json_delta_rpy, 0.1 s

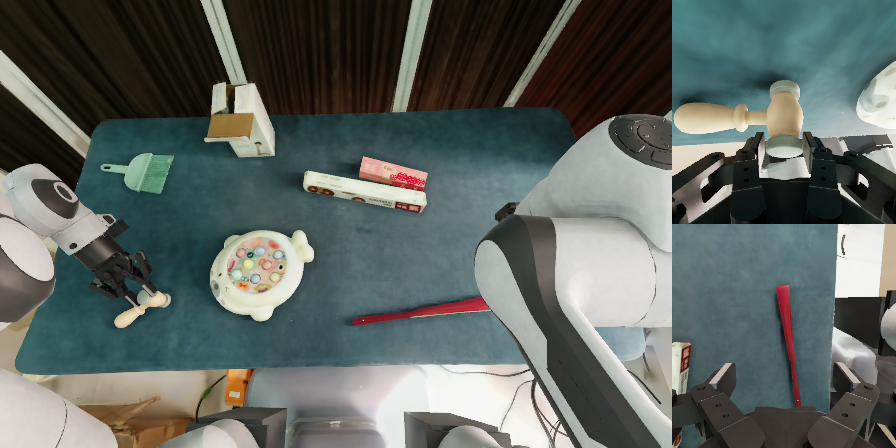R 328 -248 301, -2 -1 -100, -100 -2 2, 85. L 321 464 73, -55 -51 -66, 49 -84 24, 35. Camera 150 7 871, 40 3 -92, 2 -100 -2

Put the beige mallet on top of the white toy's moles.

{"left": {"grip": 0.00}}
